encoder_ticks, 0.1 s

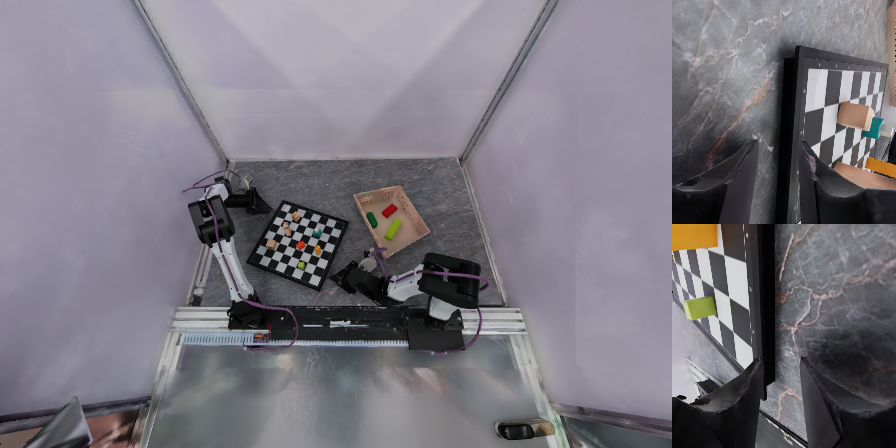R joints 71 94 22 34 22 92, 144 33 27, 58 58 -58, -23 -57 -79, 26. L joints 21 141 105 -53 61 20, 450 322 29, 31 -82 -49, -16 -55 82, 26. Camera -157 4 982, 49 3 -87, 1 -100 -3
2857,3121,2299,2433,2295,3092,26,2284,3656,3243,1441,2739,2277,26

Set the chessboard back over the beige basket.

2866,3136,2302,2458,2306,3092,25,2284,3656,3243,1441,2739,2277,25
